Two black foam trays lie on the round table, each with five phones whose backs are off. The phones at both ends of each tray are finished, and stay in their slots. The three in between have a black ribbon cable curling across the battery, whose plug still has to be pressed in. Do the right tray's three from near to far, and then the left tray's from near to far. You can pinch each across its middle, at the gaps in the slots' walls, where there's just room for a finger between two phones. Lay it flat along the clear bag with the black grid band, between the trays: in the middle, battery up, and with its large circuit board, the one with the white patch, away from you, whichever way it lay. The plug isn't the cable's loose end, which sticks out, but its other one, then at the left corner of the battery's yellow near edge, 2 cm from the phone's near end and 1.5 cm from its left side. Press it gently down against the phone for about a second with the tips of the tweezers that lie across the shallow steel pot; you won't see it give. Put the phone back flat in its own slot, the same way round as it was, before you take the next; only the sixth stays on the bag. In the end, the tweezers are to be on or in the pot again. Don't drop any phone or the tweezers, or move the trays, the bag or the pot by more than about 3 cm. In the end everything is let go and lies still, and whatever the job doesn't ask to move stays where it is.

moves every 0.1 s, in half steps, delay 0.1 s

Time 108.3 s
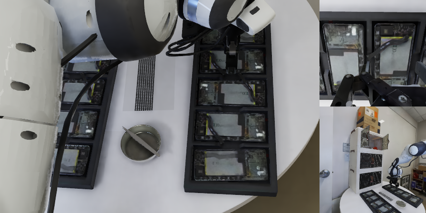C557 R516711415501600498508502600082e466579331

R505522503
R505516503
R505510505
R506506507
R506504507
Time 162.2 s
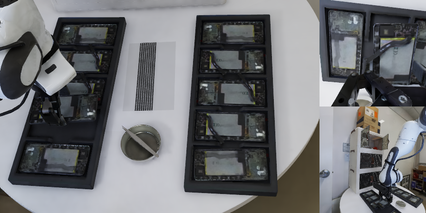C557 R422702383500600498497502600071e420547314

R559504544500444498490
R554504551500442500490
R549506557502442500490
R546508559502442502490
R544512560500440502490
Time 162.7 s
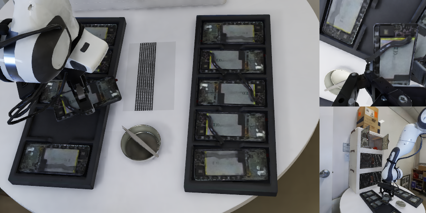C557 R434701388502600498463502593071e429547317

R544516560500440500490
R546518561500440500490
R547522563502442500490
R547522563502442500490
R547524563502442500490
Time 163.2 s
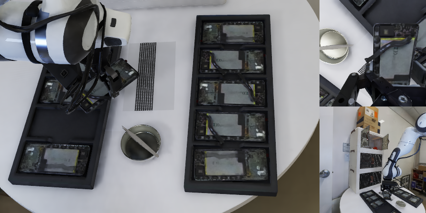C557 R444699395501600499432502573071e438548319

R547524563500442500490
R547524565500442500490
R547522565500440500490
R550524567502440500490
R549524565502442500490
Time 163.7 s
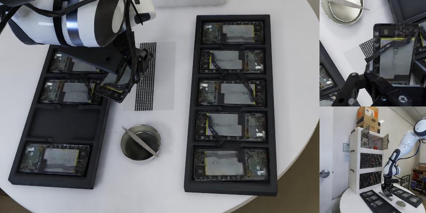C557 R455699402502600499410502544071e447552322

R547532563502444500490
R543540562502448500490
R531558557502458500490
R521572549502468500490
R509572541502478500490
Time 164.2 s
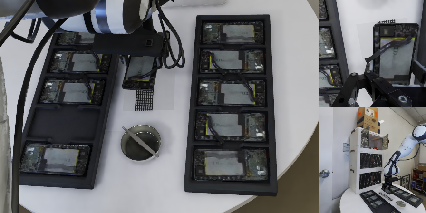C557 R465701408502600500401502514071e454557325

R502570534502486500490
R497564531502490500490
R494556530502494500490
R494548530
R494544528
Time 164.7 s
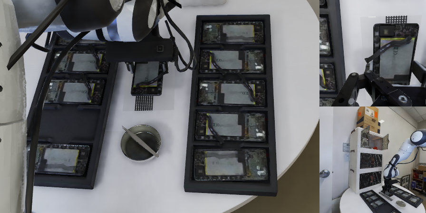C557 R466710409501600499400501507071e456564328

R496542528
R495542526
R495538524
R495536524
R495534524
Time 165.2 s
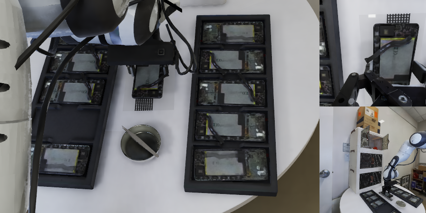C557 R466713410501600498400501506071e456567329

R495530524
R495528524
R495526524506498499490
R495524524506498499490
R495524524506498499490
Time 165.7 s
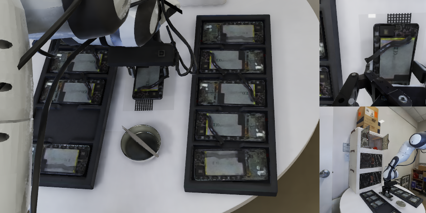C557 R466714410501600498400501506071e457568329

R497522521
R498518517
R500512510
R499502506
R500496502
